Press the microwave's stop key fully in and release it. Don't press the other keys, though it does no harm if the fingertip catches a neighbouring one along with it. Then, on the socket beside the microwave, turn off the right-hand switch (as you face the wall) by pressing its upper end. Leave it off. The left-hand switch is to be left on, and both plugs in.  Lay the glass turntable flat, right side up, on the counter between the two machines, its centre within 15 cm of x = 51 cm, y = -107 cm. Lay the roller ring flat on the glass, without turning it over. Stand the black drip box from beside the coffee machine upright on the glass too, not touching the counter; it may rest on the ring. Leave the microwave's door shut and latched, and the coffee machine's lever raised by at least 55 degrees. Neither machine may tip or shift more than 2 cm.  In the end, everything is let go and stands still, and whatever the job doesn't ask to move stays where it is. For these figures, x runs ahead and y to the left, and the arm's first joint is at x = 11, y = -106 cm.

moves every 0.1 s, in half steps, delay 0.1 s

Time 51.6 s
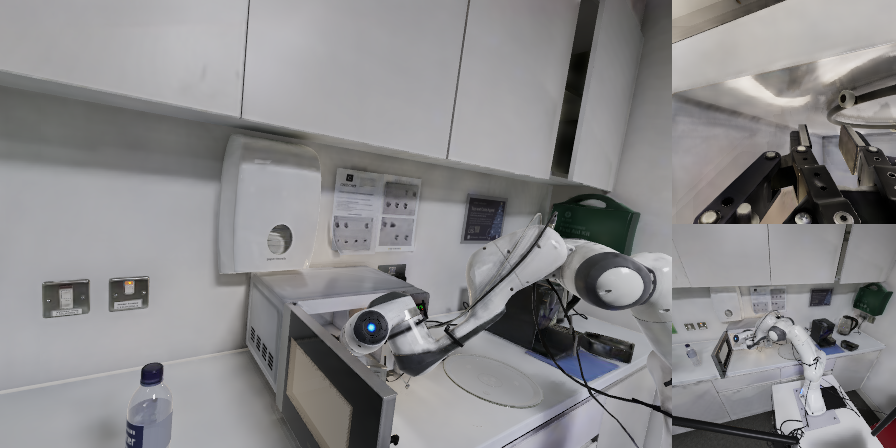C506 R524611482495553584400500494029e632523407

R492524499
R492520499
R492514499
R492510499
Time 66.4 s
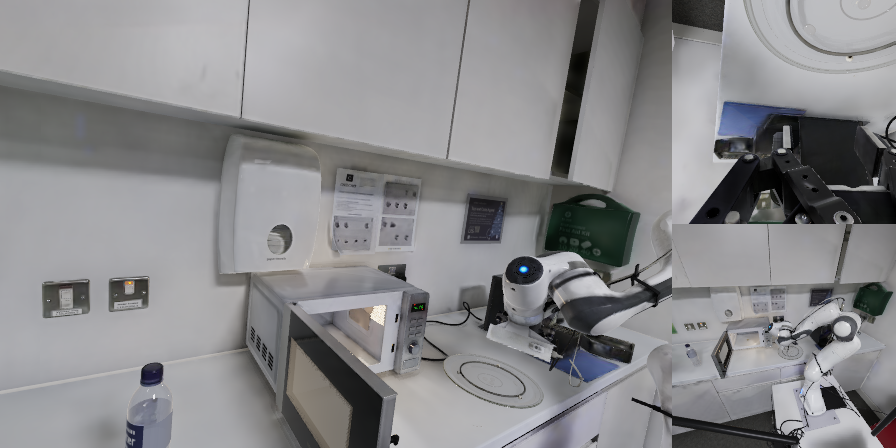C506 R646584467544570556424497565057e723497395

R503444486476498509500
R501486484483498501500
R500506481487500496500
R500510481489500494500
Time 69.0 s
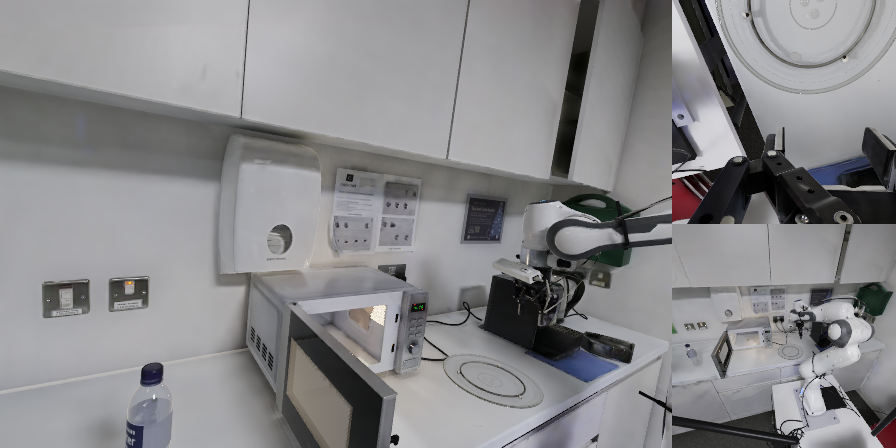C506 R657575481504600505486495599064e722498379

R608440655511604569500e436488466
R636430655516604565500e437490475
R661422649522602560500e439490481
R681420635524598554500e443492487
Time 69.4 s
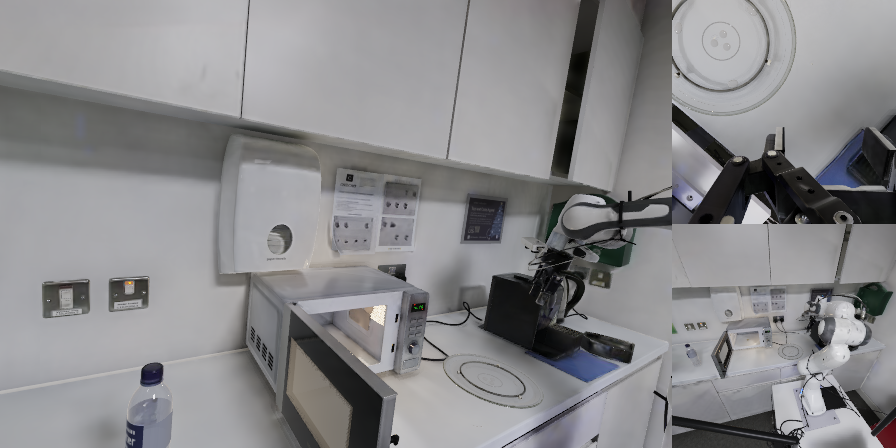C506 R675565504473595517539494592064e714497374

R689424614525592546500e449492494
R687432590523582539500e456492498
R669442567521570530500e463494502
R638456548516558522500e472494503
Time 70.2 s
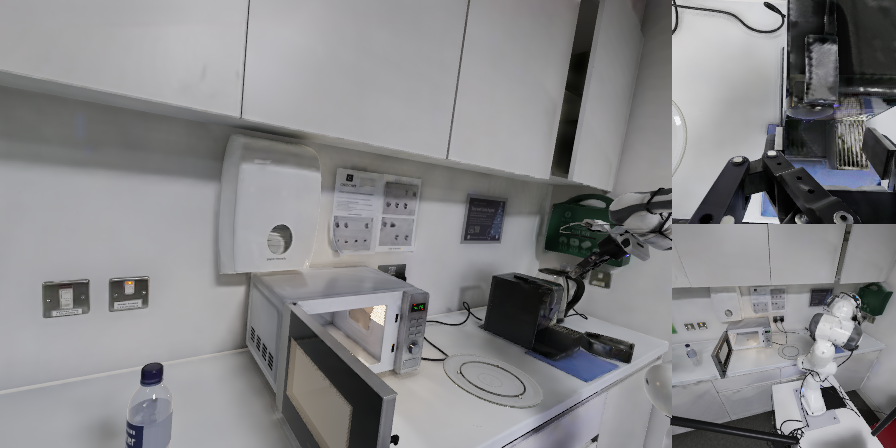C506 R713549521466579551582499557064e705495372

R513502506499510502500
R513502506499510502500
R513502504499510502500
R511502504500508500500
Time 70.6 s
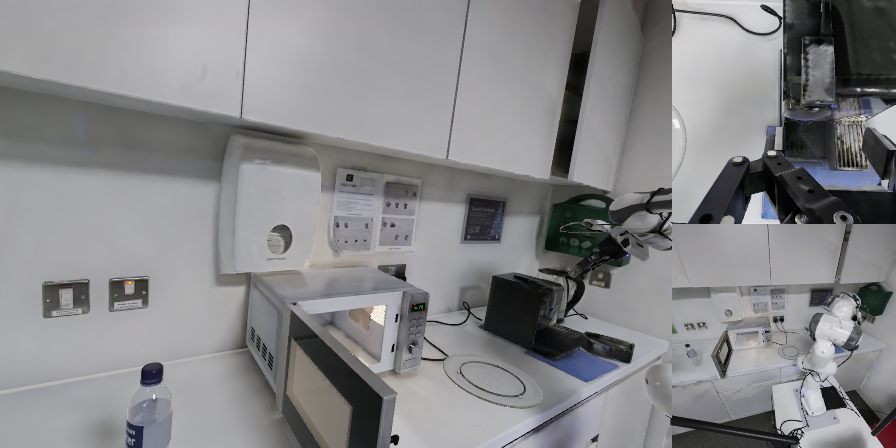C506 R714549522466579551584500555064e705495373

R508502503
hold
hold
R499502497
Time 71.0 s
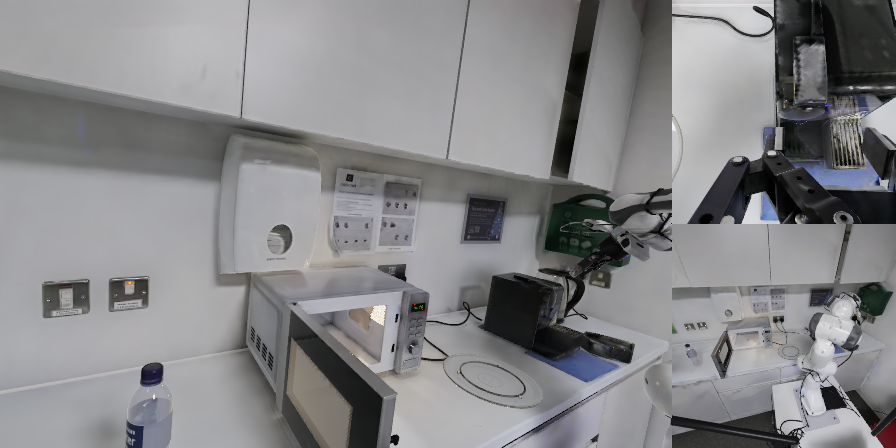C506 R715549522467579552585500553064e705495373

R499502497
R499502497
R499502497
R499504497
R499504497
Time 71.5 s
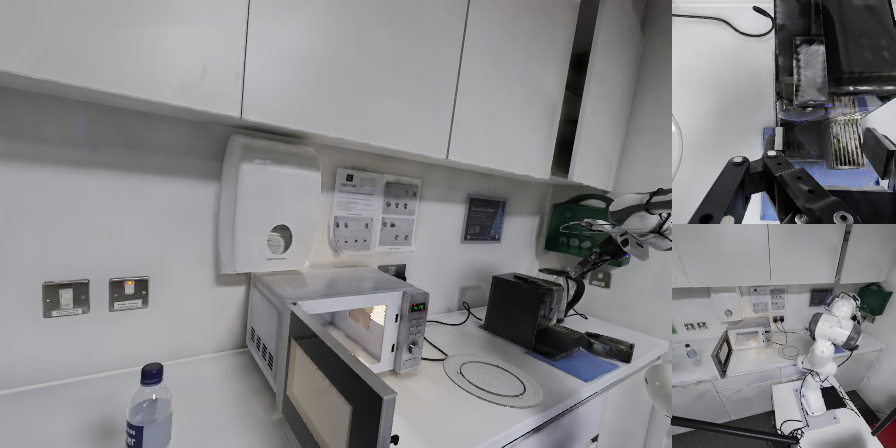C506 R715549523468579552585500553064e704495373

R499502497
R501502498
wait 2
R496512507
R488524517
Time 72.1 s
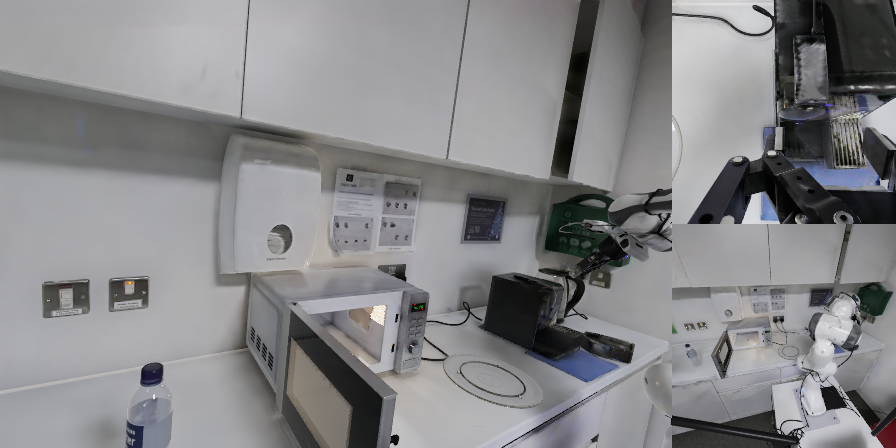C506 R715549523468579552585500553064e704495373

R482536528
R477542537
R473544542
R473544544
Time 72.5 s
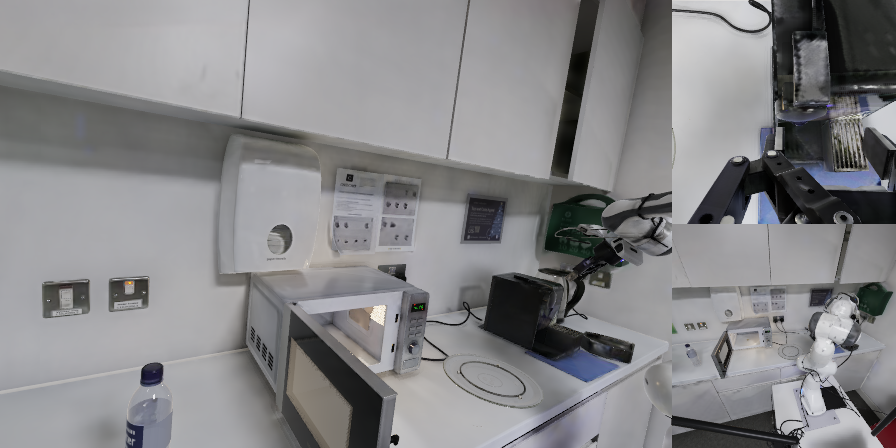C506 R713554525469580552585499552064e704495376

R473540544
R473538542
R476534539
R478530533
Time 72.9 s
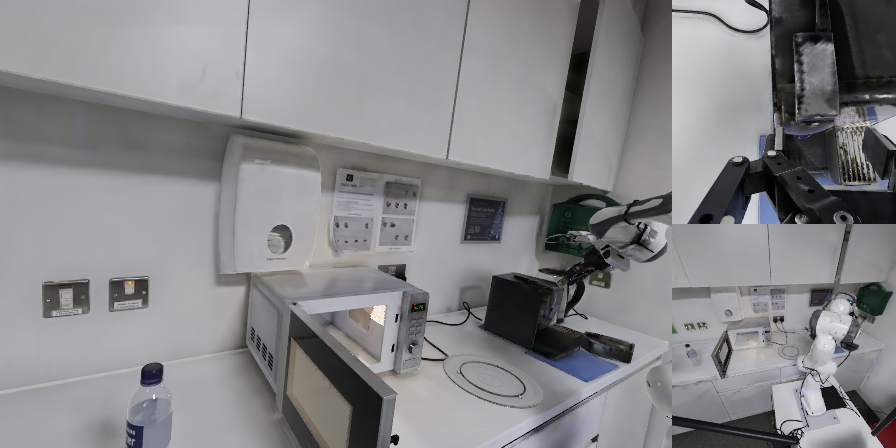C506 R710561531470580552586500551064e704493382

R481526532503496503500
R482524530503496503500
R486514523503496503500
R488508517503496503500
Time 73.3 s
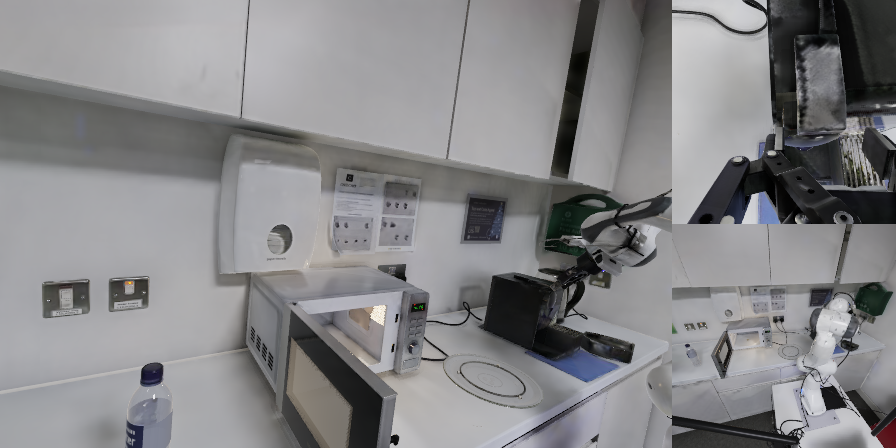C506 R708566534470580551586500551064e704493386

R492500512503496503460
R492496510506494502460
R492494510506494502460
R493496508503494503460
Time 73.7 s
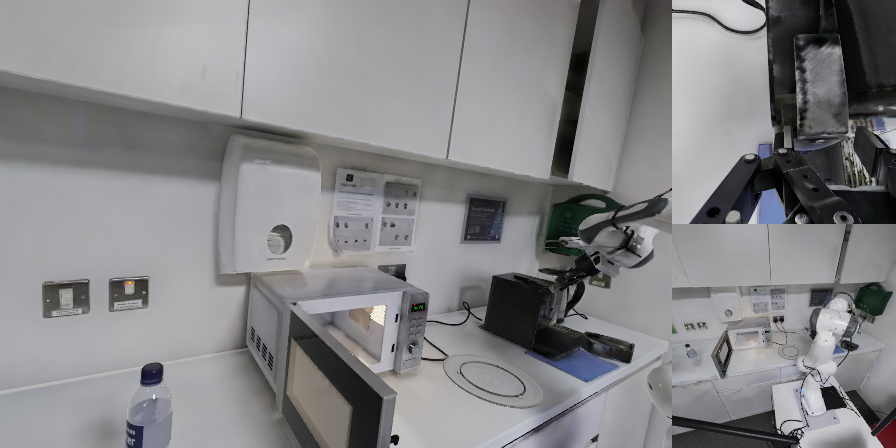C506 R708566534470580552586500551047e704492387

R494498506503496503460
R496498507501496503461
R496498505502498501461
R496498505500498500461
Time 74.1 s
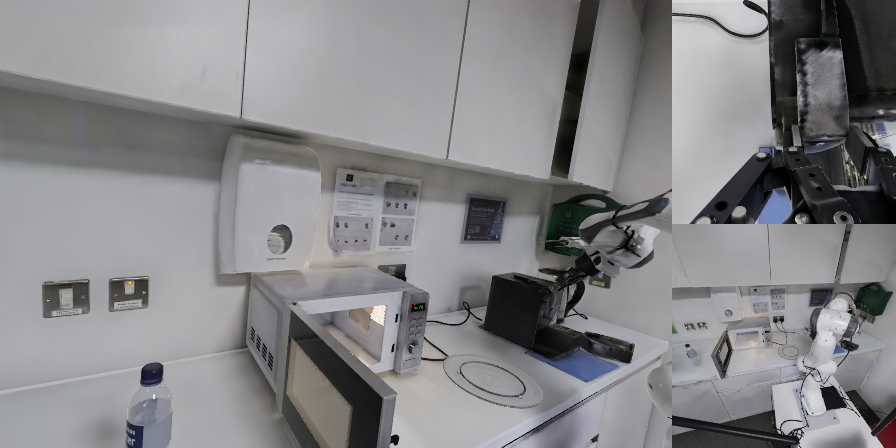C506 R708566534468579552586500552039e704493387

R496498505
R496498505
R496498505
R496498505
R496498505
R496498505
R496498505
R496498505
R494478506
R494458506
R491438514
R487418519
R482406528
R477400537
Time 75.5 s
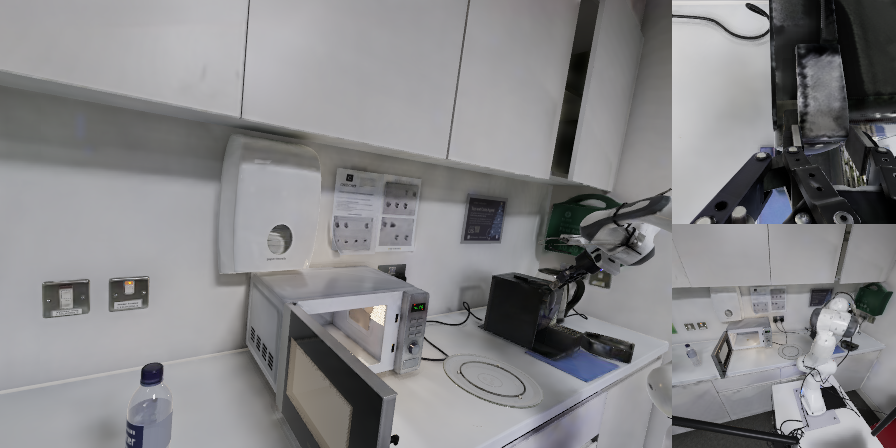C506 R708563535468579552585501553039e704492387

R470404547
R465414554
R468436551
R473454544
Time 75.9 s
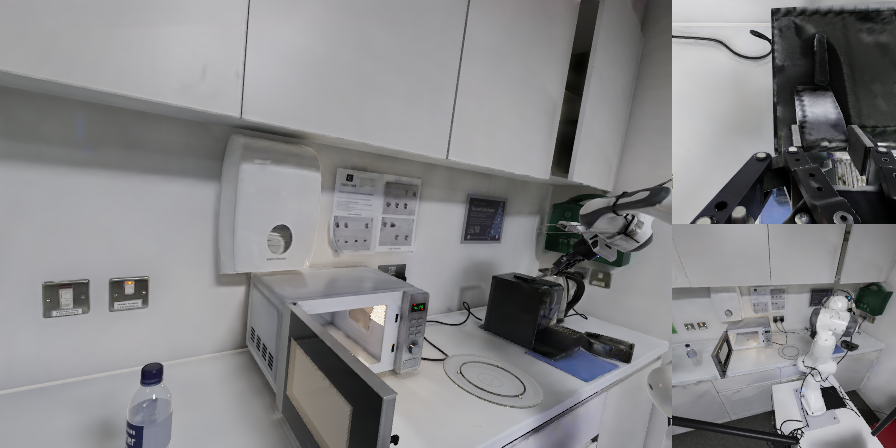C506 R704551540467578553585500553039e703492388

R477468537
R478474533
R481478532
R481478532
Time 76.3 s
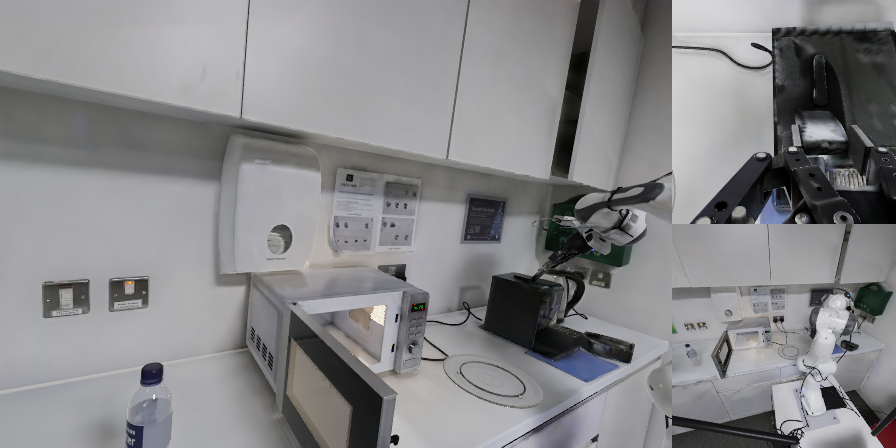C506 R703548543467578553585500553039e703492391

R482482528
R485486525
R487490519
R490492516
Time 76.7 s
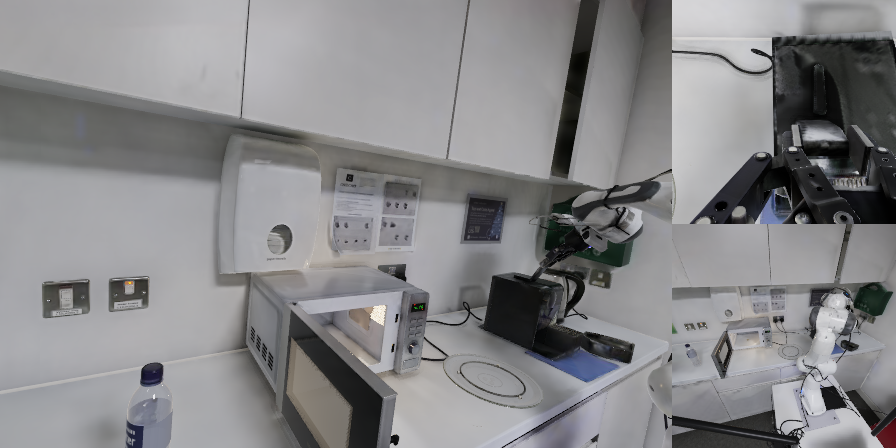C506 R702547545467578553585500553039e702492393

R491492514
R492494512
R492494510
R495496509
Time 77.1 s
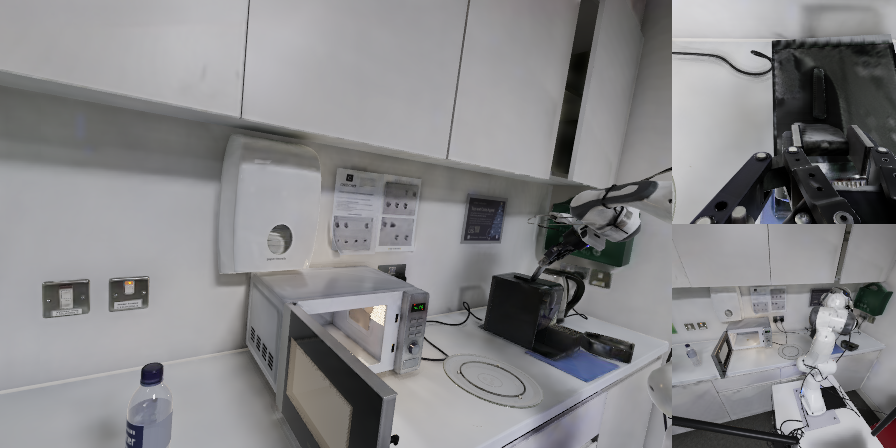C506 R701546546467578553585500553039e702492394

R497498503
hold
hold
R501502496
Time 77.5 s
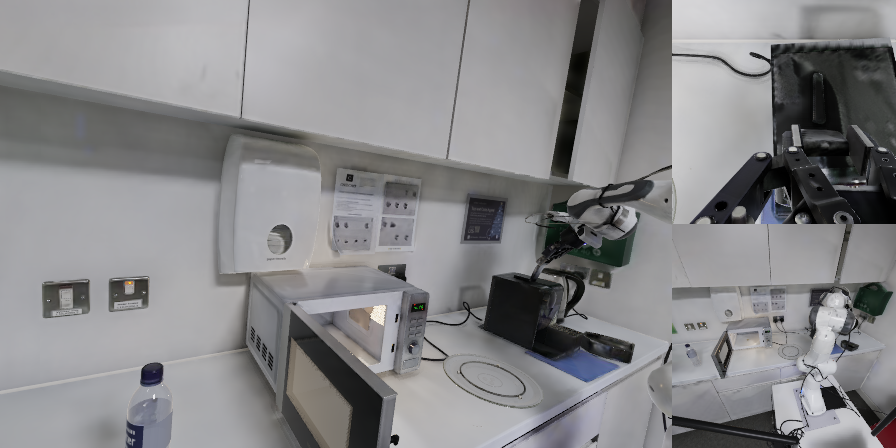C506 R700545547468579552585500552039e701492395

R502502494
R502502494
R502502494
R502502494
R502502494
R502502494
R502502494499500502521
R502502494499500502521
R502502494500500500521
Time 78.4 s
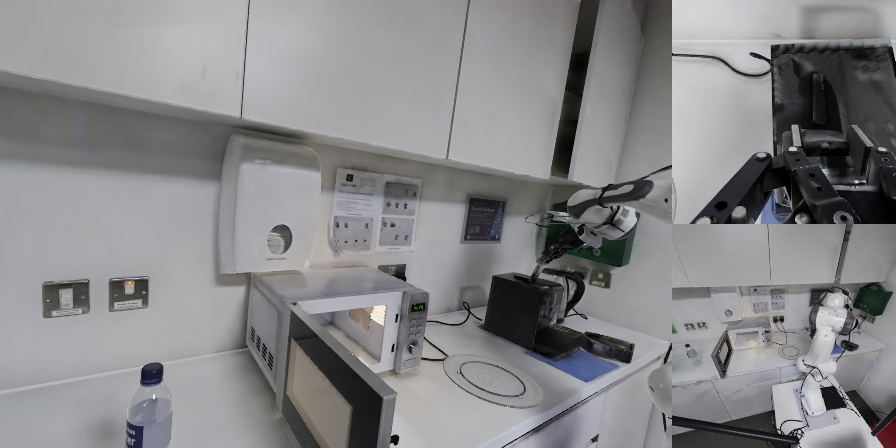C506 R700545547468579552585500552042e701492395

R501502496500498500514
R503502497502498501506
R503500497
R503500497
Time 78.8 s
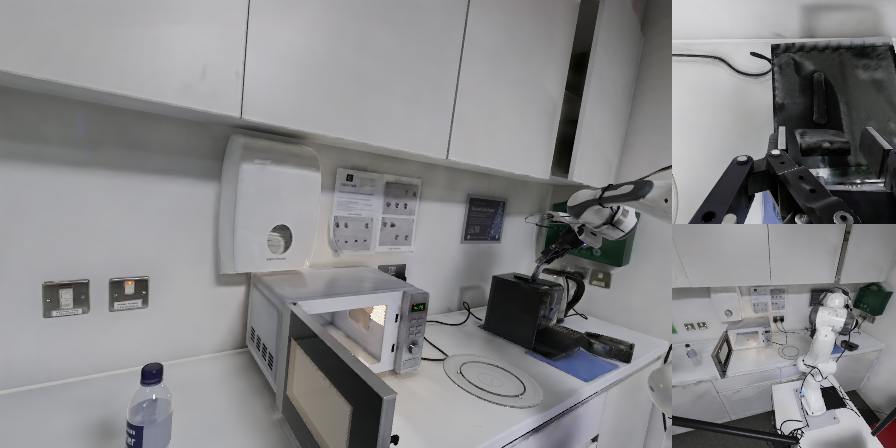C506 R700546547468579552585500552060e701492395

R503498497
R503498497
R503498499
hold
hold
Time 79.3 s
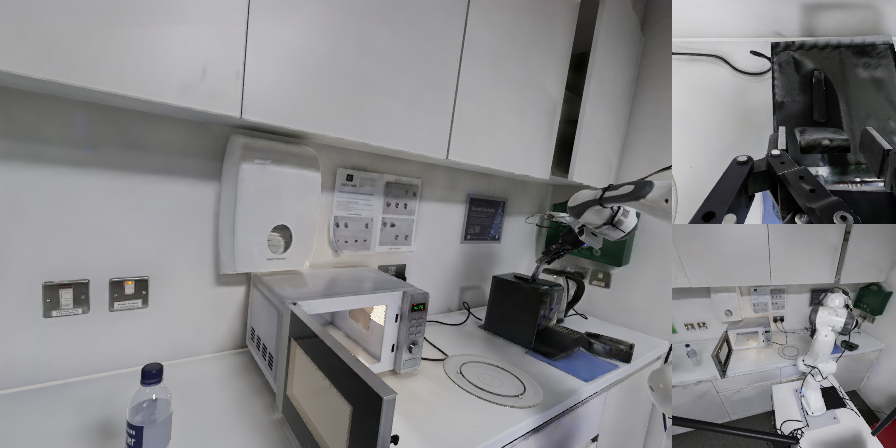C506 R700546546468579552585500552060e701492395

hold
hold
R516494478500500500500
R534490455499500497500
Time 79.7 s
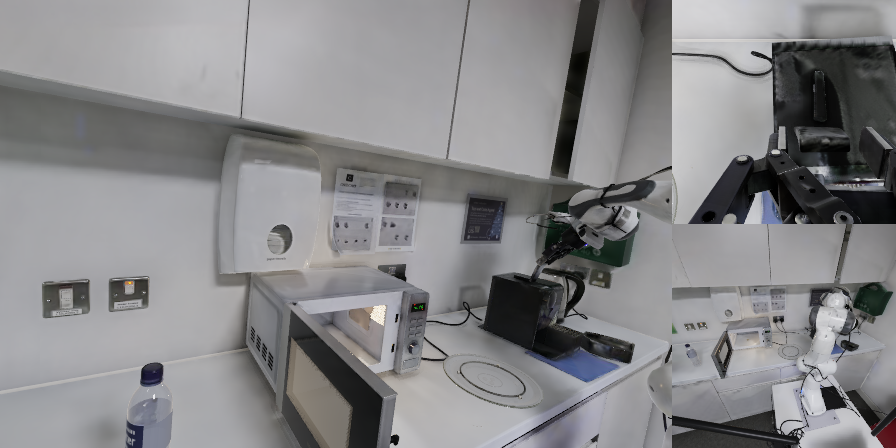C506 R700546546467579552585500553060e702492394

R552486433
R542490438
R556500453491492490493
R568512472486486485493
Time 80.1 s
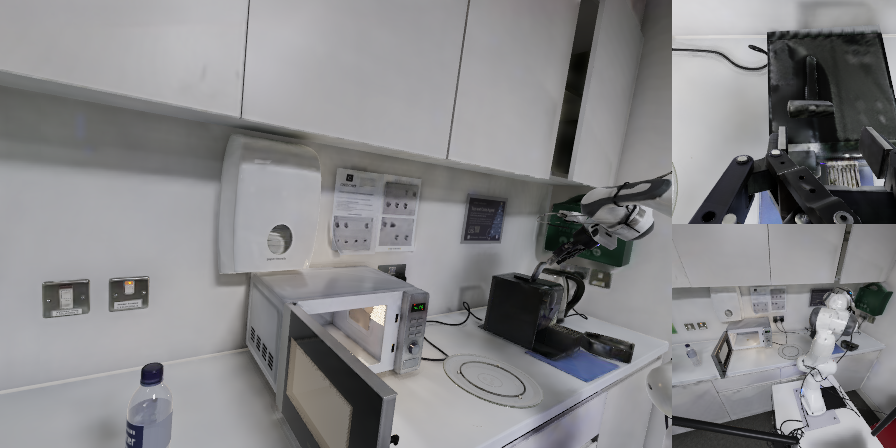C506 R706544540467578553585500553060e703492389

R589520488482482479493
R574516500485486482500
R580518512484486480494
R586520520480484478494
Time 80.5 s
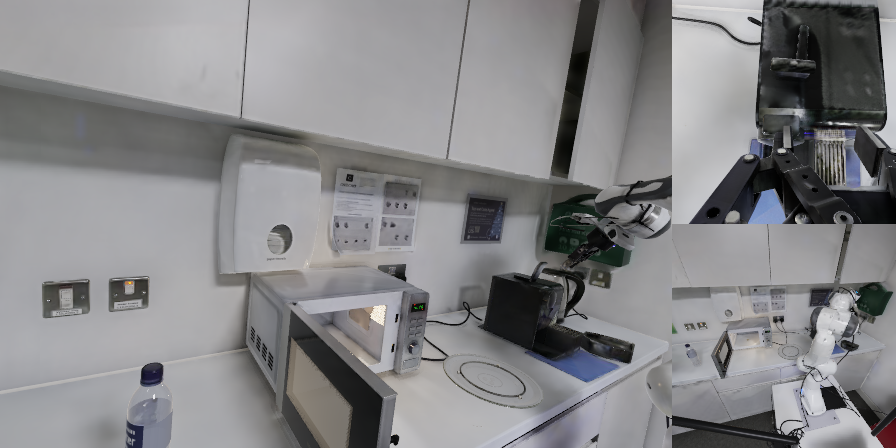C506 R717545535467582547580498560051e704492390

R600524523477482475500
R585518524480488478500
R588520526480486477494
R591522524479484476494
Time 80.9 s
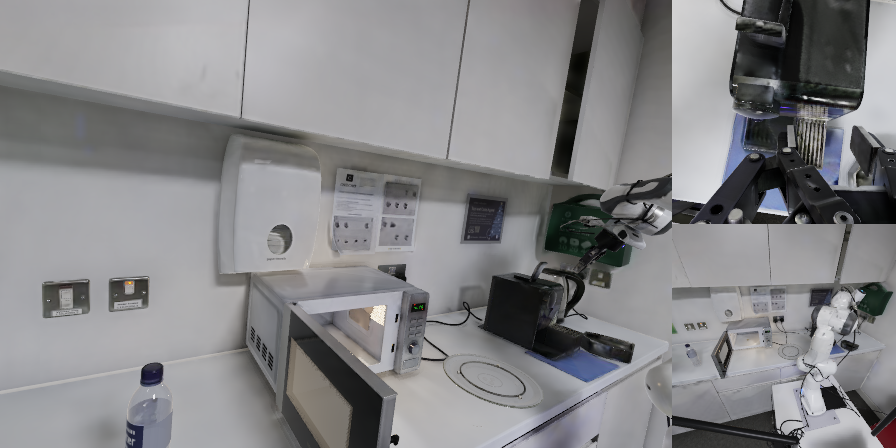C506 R727547536469586540575497566046e704492398

R604524522477482473500
R586520520480486477500
R588526521480486477500
R590532522479486476500
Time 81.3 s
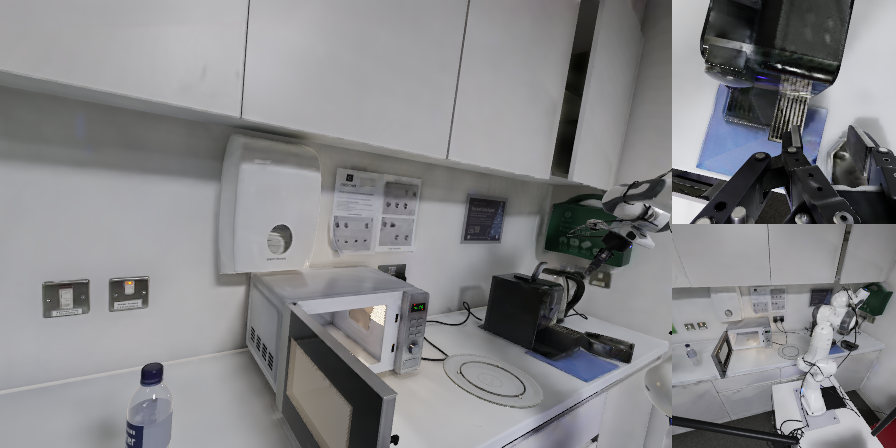C506 R738550538473591533569495572040e704493407

R601538519477484475500
R585532518480488478500
R584540520480488478494
R584546520480486478494
